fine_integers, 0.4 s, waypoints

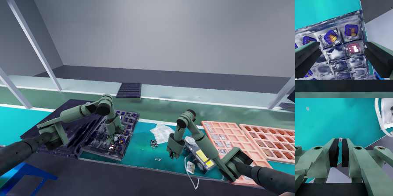R 436 -178 68, 0 1 -100, -72 -69 0, 6. L 520 195 156, -1 0 -100, -88 48 0, 73. Base. Camera 101 4 780, 82 -2 -57, -2 -100 1
43637,-17826,6848,-28854,12322,64,562,51959,19535,15609,16001,-26952,22,7322,0,0,0

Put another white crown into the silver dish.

37911,-27861,6787,-28854,12322,64,0,51974,19531,15616,16026,-26939,21,7539,0,1,-1
